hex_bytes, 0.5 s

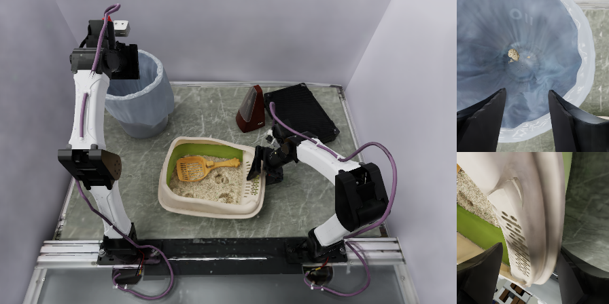R 119 860 408, -53 85 3, 85 53 -8, 60. L -309 625 669, -2 66 75, 100 1 2, 53. Camera 946, 2 86 52, 100 -2 0

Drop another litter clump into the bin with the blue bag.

800800800800800800C4269C9A962A7B774D82751E
